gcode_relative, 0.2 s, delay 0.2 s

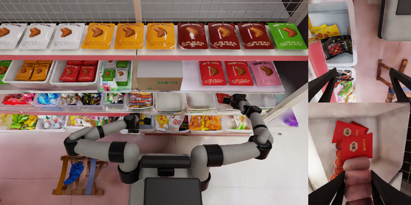R 497 -486 530, 66 8 -75, 75 -11 65, 38. L 309 186 474, 1 0 -100, -100 0 -1, 89. Camera -106 33 1592, 47 2 -88, 2 -100 -1

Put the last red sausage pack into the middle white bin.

T1 G91 G1 X12.0 Y2.8 Z-11.1 A6.9 B2.7 C-3.0 S0.0
